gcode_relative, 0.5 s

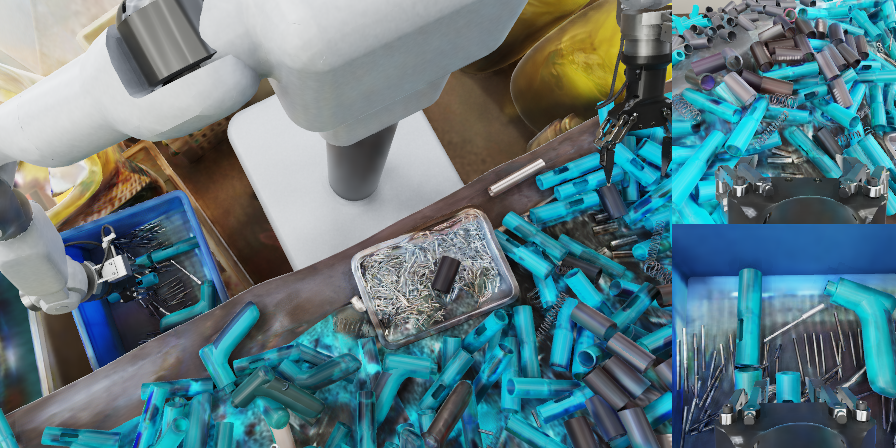R 11 -537 -275, 2 24 -97, 100 -7 0, 41. L 298 315 154, 79 -25 -56, -28 -96 3, 88. Camera 274 -195 973, -15 7 -99, 45 89 0

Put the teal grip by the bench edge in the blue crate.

T1 G91 G1 X0.2 Y-0.7 Z69.3 A0.0 B0.0 C0.0 S41.8
